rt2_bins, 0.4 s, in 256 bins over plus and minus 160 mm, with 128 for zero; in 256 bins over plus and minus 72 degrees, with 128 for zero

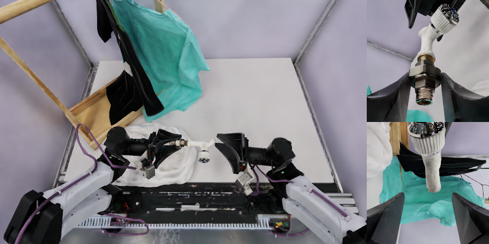R 173 -87 203, 11 99 -1, 4 1 100, 66. L 169 57 214, -6 -100 1, -52 3 -85, 40. Camera -110 13 856, 49 3 -87, 1 -100 -3

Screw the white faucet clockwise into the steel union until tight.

0 129 128 130 128 128 128 58 128 128 128 136 213 132 255
